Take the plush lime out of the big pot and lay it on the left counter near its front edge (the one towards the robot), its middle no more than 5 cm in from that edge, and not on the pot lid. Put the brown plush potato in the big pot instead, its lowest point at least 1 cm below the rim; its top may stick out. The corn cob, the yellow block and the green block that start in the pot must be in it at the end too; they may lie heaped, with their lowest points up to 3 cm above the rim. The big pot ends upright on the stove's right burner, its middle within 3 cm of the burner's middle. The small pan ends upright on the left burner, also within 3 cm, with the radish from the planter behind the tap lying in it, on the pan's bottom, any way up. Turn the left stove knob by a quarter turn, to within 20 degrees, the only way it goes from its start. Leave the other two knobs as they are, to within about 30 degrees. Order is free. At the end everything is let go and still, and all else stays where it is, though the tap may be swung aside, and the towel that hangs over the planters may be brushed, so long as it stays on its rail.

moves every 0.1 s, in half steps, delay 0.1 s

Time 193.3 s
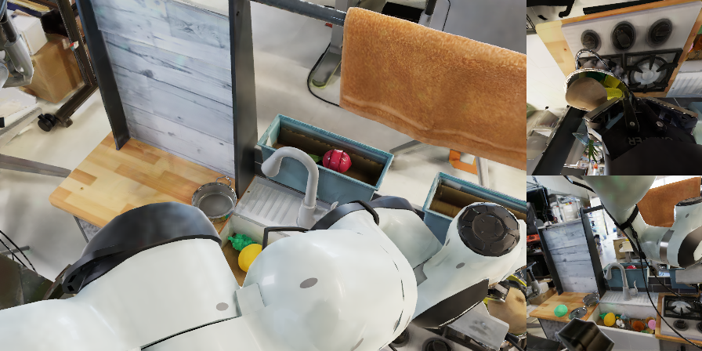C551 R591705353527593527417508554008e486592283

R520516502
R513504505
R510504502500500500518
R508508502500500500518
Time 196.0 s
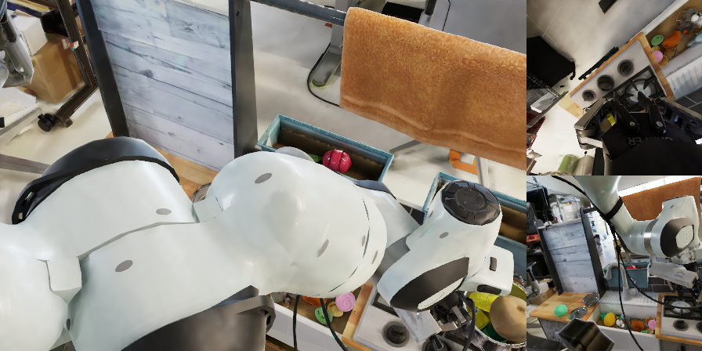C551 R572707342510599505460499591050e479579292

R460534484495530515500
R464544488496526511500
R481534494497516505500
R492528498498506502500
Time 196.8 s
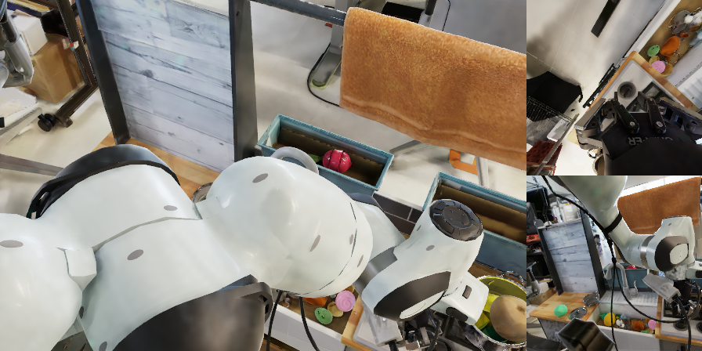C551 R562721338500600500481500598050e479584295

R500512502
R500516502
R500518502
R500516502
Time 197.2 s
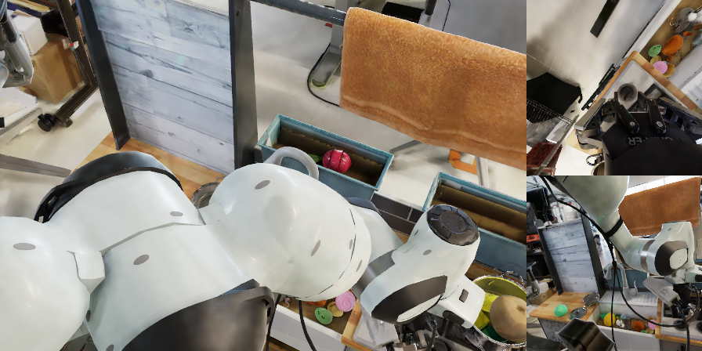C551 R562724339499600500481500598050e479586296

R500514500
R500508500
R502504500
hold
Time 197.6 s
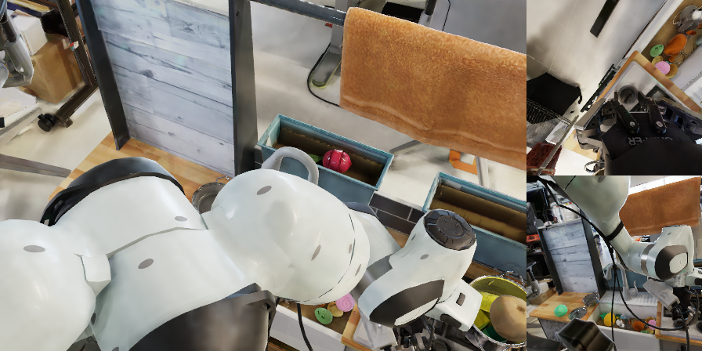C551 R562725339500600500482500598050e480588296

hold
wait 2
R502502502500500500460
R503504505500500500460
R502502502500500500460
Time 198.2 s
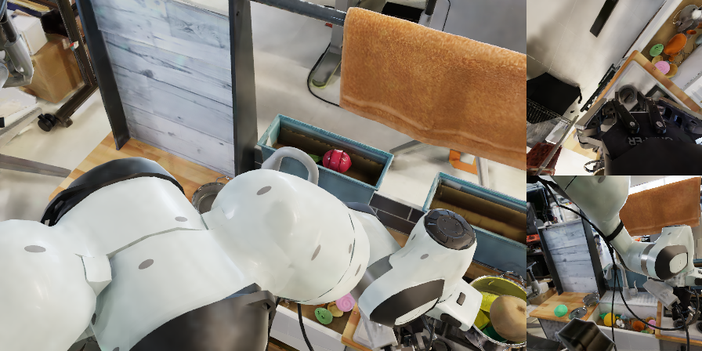C551 R562726339500600500481500598037e480588296

R500500500500500500464
R498500502500476500466
R498500502500452500466
R498500502502426500466
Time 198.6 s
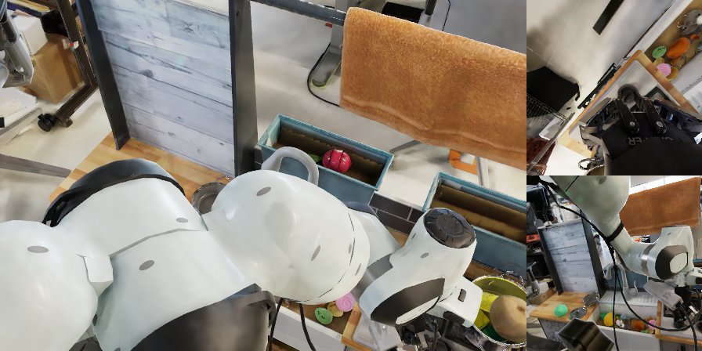C551 R562726339500600499469501595034e480589295

R498500502502406500490
R498500502502400500490
R498502502502398502490
R497502504502400502490
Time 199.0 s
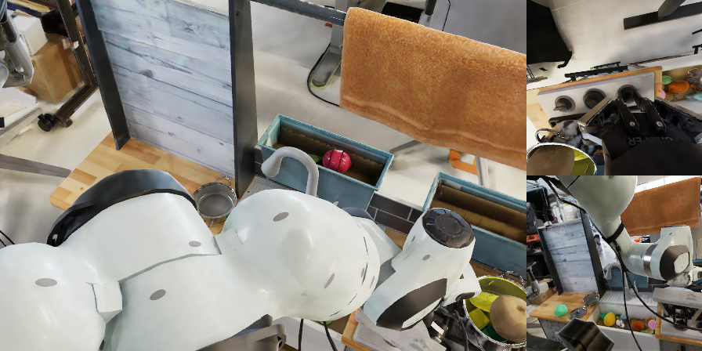C551 R563726339501600499410501543034e482589291

R497502504502404502490
R495502503502428502490
R495502503502450502490
R495502503500472500516
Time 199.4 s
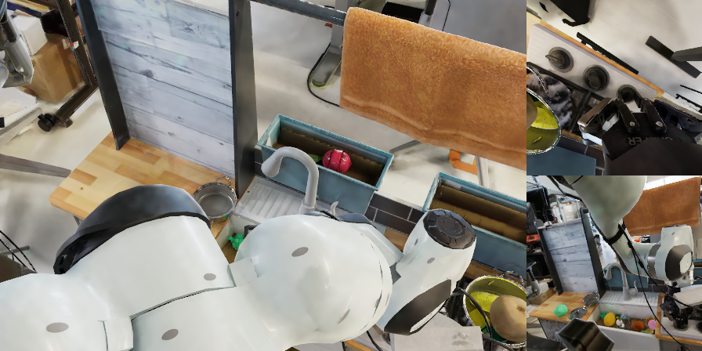C551 R563726339501600500401500487034e484589287

R495502503500488500516
R495502503500494502516
R498500502502498500509
hold
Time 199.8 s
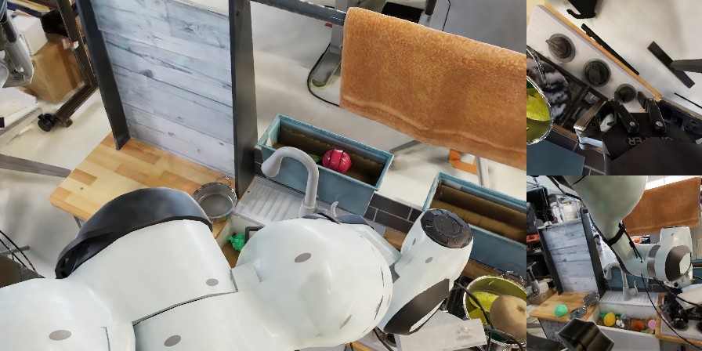C551 R562726339500600500402500482050e484590286

hold
R498496502
hold
hold
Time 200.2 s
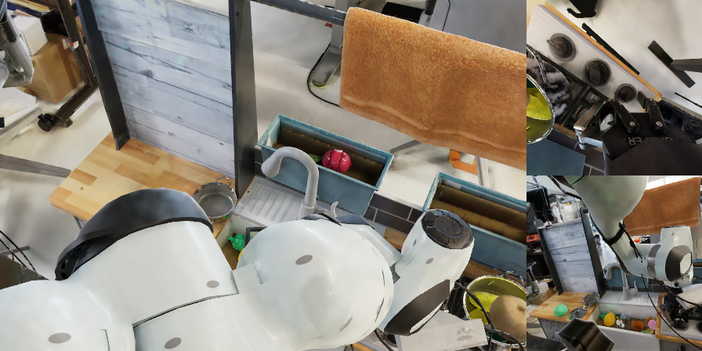C551 R562726339500600500402500482050e485590286

hold
hold
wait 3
R500482500
R500462500
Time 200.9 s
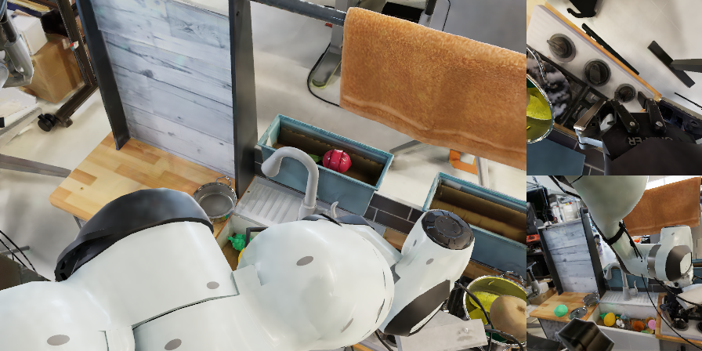C551 R562725339500600500402501482050e484587285

R491434504
R482420509
R463440523502504500500
R451466531502508500500
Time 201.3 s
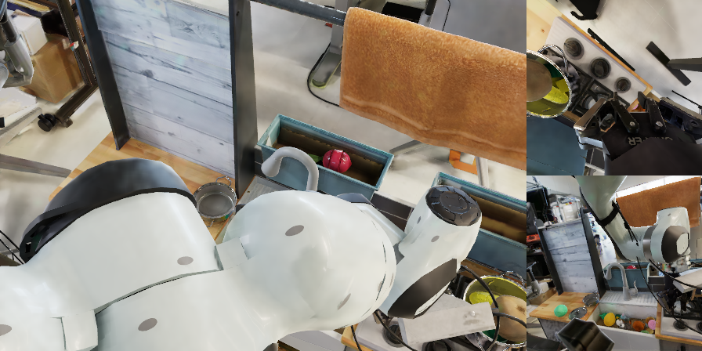C551 R559710342501600501402501483050e482577286

R441496539502508498481
R445500538503508496481
R446498536503508496484
R446498536503508496494
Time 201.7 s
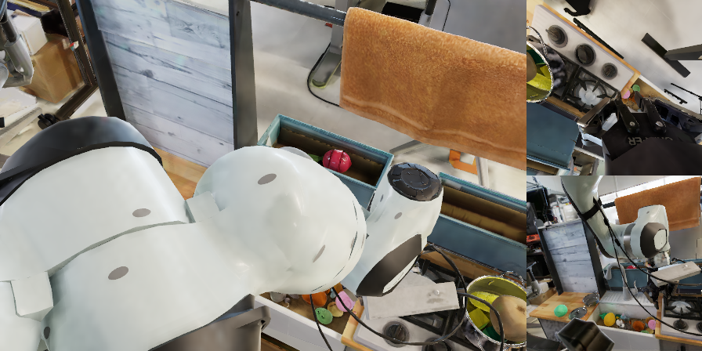C551 R549709349502600503401502488033e478571288

R445498538503508496500
R445500538503508496500
R446500536505508497500
R448498536505508497500
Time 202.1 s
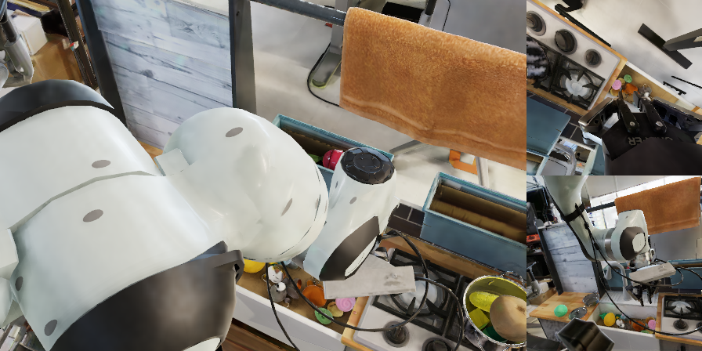C551 R537709358504600505400504493030e473567293

R448498534503508496500
R448498536501508496500
R445500538503508496500
R447500538503508496500
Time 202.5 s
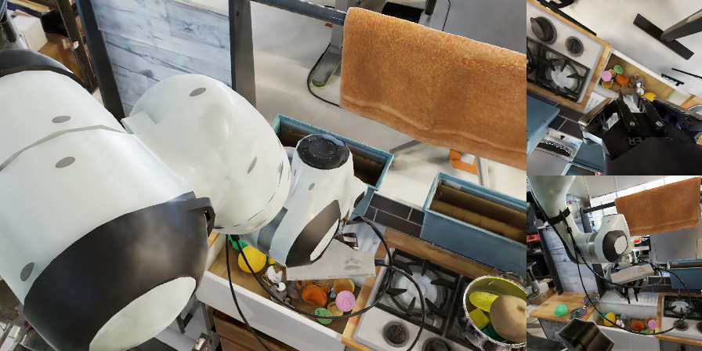C551 R523709367507599508400507500030e467563300

R448498536503508496500
R448498536503508496500
R447498538503510496500
R450500537503510496500
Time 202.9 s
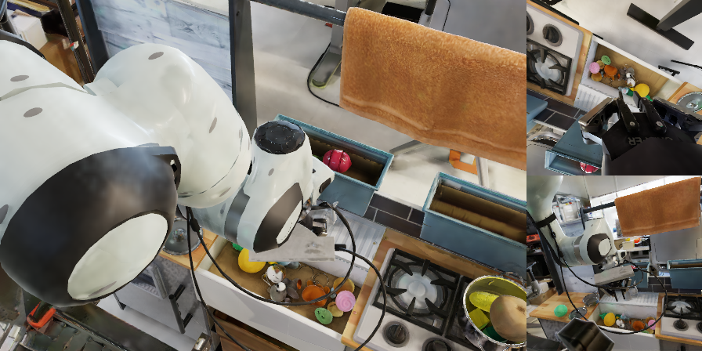C551 R512709376509599510401509506030e461562306

R449500539503508496500
R447500538502508498500
R450500537503508496500
R451500539503506496500
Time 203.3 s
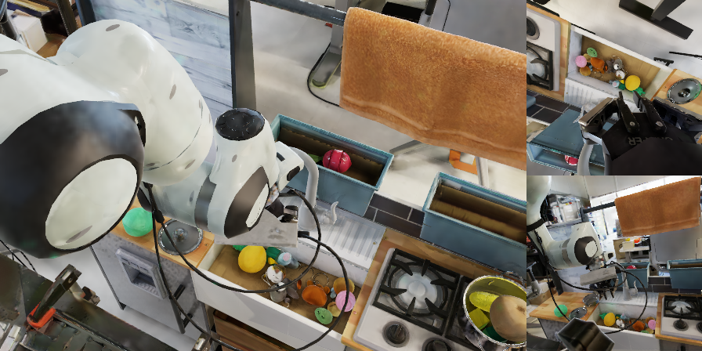C551 R501709383511599511401510511030e454561311

R449502539503506496500
R451502539503508496500
R453504541503508496500
R450506543503508496500
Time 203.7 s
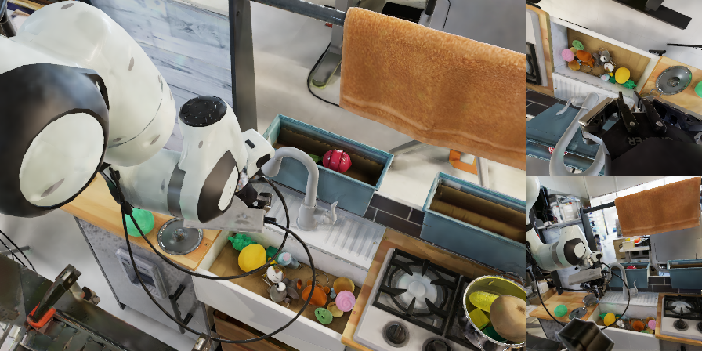C551 R488709393514598513402511516030e445561318

R452506543503508496500
R454506544503506496500
R454508544502506498500
R454508544503506496500
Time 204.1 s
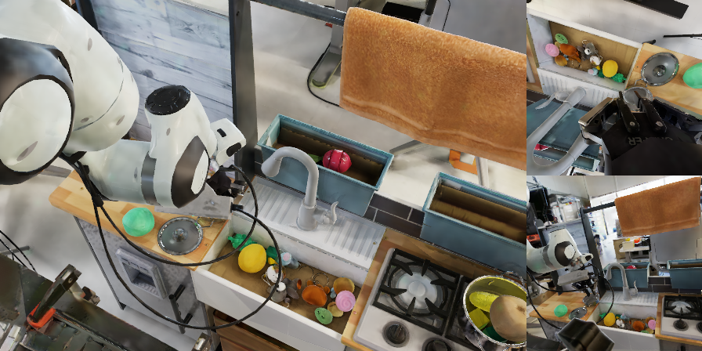C551 R478710401515598514403512521030e438563323

R456508544503506496500
R457508540503506496500
R476506528
R486504520500504498500
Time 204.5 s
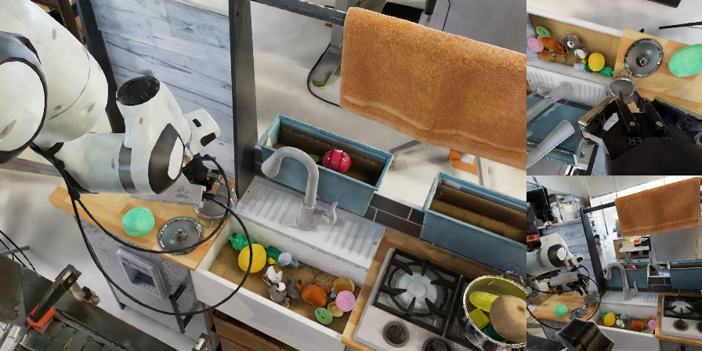C551 R468712410517597516404513524030e429566328

R485502522
R479504522
R482506519500504498500
R491504513
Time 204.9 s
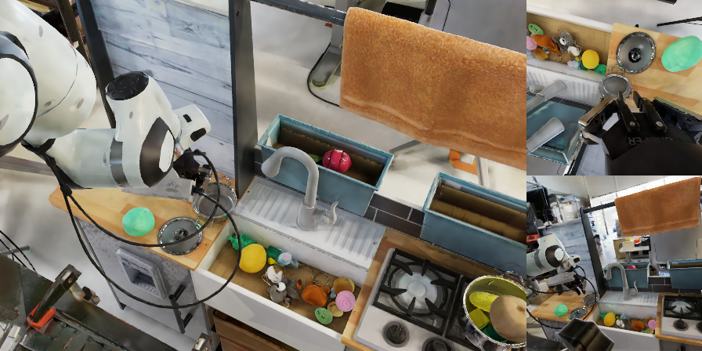C551 R464712413518597516404513526030e426568329

R494502511
R492502511
R494502511
R491502513
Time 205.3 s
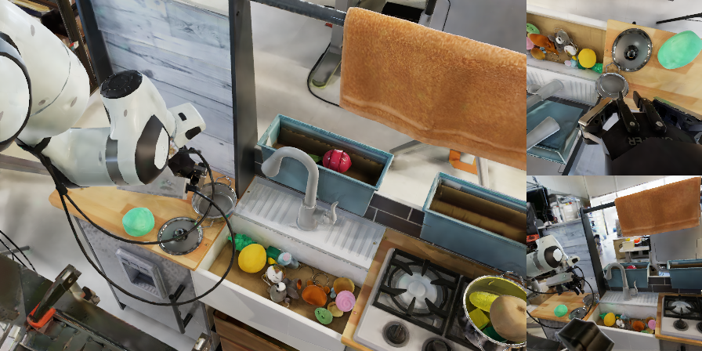C551 R462712415518597516405514527030e425569330

R494502511500502498500
R499502506
hold
hold
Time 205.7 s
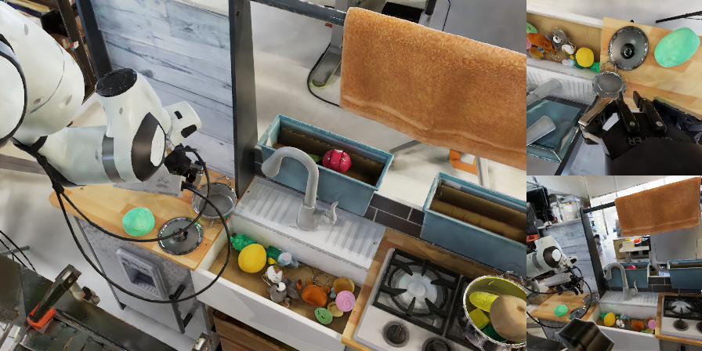C551 R460713416519597516405514527030e423569331

hold
hold
hold
hold
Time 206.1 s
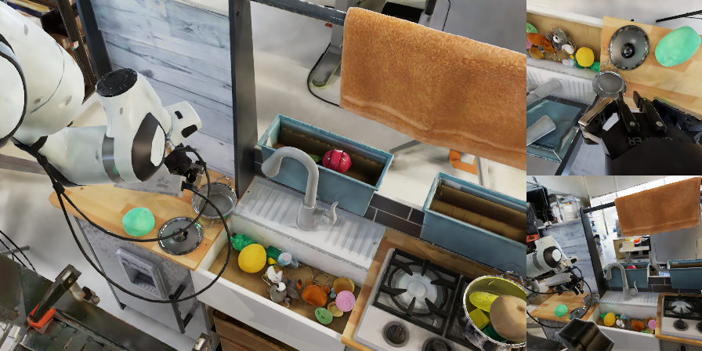C551 R461713416519597516405514528030e423570331

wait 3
R504514503500504500500
R507530507500508500500
R508542510500508500500
R508542510500506500500
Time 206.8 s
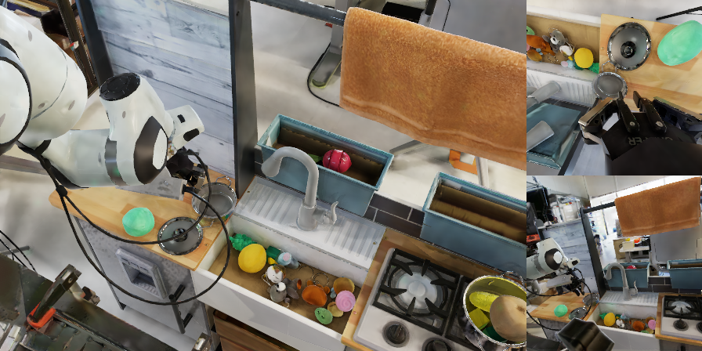C551 R462718417520597516406514532030e423574332

R509534508
R509530508
R507524507
R505522505
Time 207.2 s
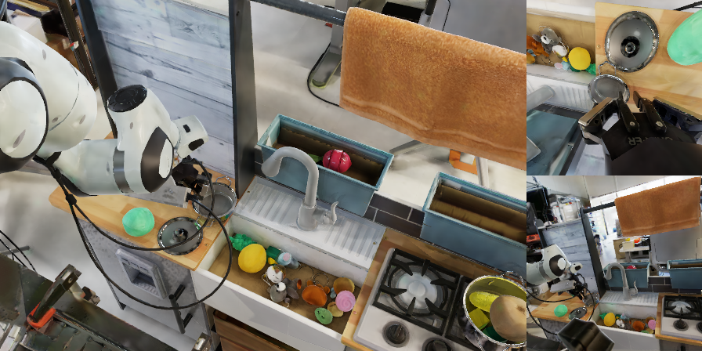C551 R463724418520597515407515533030e424581334

R501516504500500502470
R502512502500500502470
R502504502500500502473
R500500500500500500484
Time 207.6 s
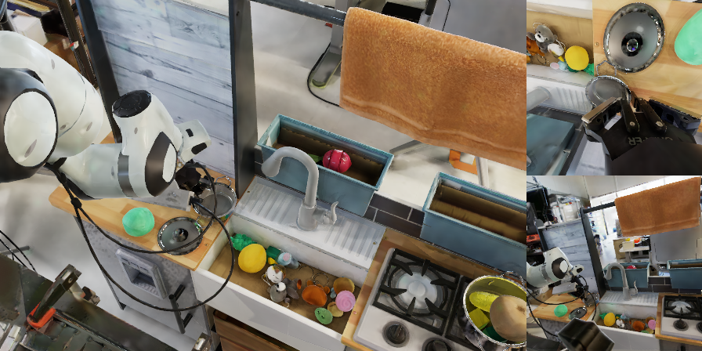C551 R464727419520597515407514533013e424584335

R498500502500500500491
R498500500500500500491
R498494498500502500491
R499488496
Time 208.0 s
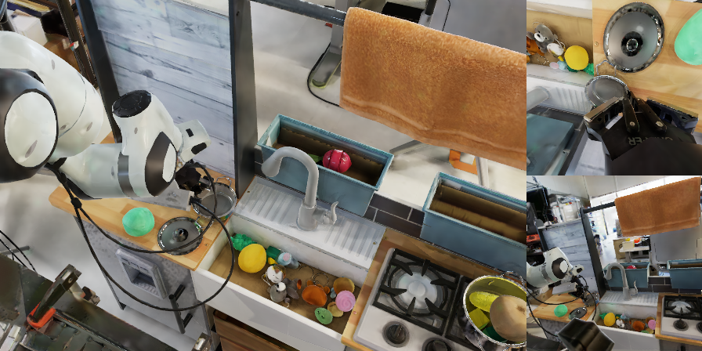C551 R464727419520597515407514533009e424583335

R496472491
R493462486
R489450482
R488444479
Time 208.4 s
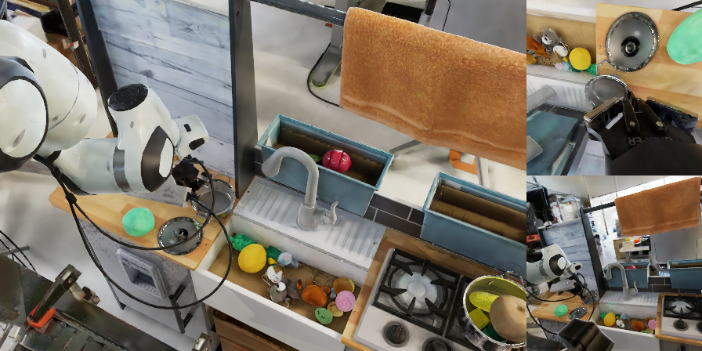C551 R463720417520597515407514533009e423577333

R490448480
R491456482
R496480489
R499494496
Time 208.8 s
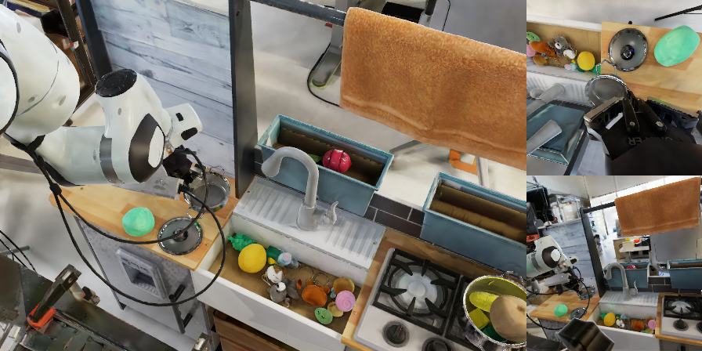C551 R461712415520597515407514533009e422569331

hold
hold
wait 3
R504500482
R505498466
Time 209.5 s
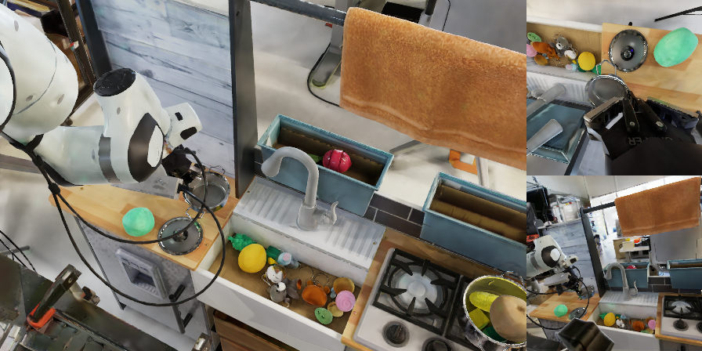C551 R461712414520597515407514533009e422568330

R518496451500504500491
R528494444500506500491
R541496447500506500491
R544496452502504500491
